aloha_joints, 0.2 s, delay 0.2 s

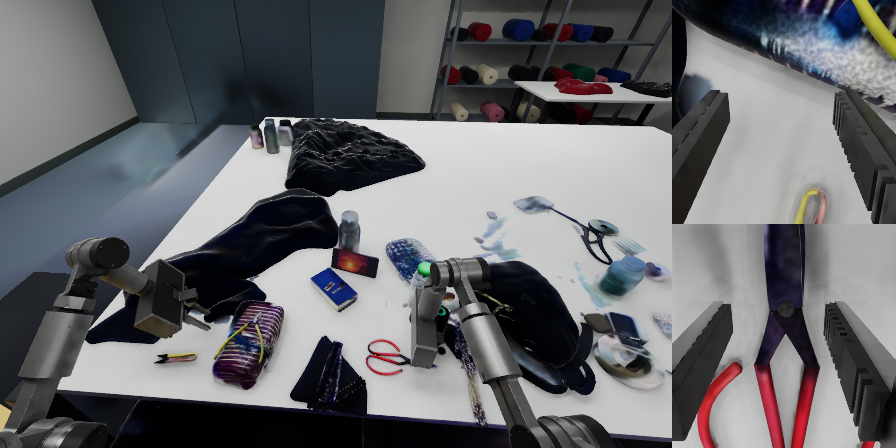R joints 137 -101 -90 -54 -8 102 108, 533 -200 35, 1 -1 -100, -98 20 -1, 35. L joints -115 -85 94 -95 -30 105 57, 575 334 122, 19 -39 -90, -94 -34 -5, 39. Torso joints 666. Base. Camera 140 -1 763, 79 1 -61, 1 -100 0
[-2.003, -1.481, 1.636, -1.664, -0.523, 1.828, 0.997, 0.42, 2.397, -1.770, -1.574, -0.949, -0.141, 1.776, 1.893, 0.38, 0.666, 0.000, 0.000, 0.000]

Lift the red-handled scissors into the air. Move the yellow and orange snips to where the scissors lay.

[-1.994, -1.203, 1.714, -1.338, -0.850, 1.646, 1.373, 0.43, 2.397, -1.770, -1.574, -0.949, -0.141, 1.776, 1.893, 0.37, 0.666, 0.000, 0.000, 0.000]
